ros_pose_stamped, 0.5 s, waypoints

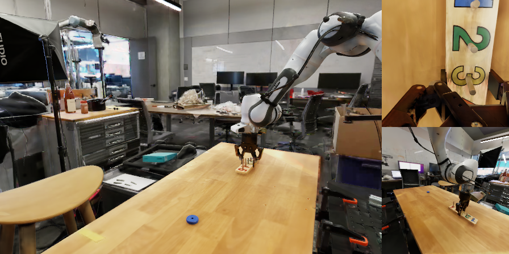R 554 -261 16, 0 0 -100, -100 0 0, 55. Camera 238 803 435, 51 -84 -21, -85 -52 0
pose: {position: {x: 0.5545, y: -0.2607, z: 0.0159}, orientation: {x: 0.707, y: -0.708, z: 0.001, w: 0.002}}
gripper: {position: 0.0548}

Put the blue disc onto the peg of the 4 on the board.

pose: {position: {x: 0.5534, y: -0.2548, z: 0.0572}, orientation: {x: 0.707, y: -0.708, z: -0.002, w: 0.002}}
gripper: {position: 0.0877}
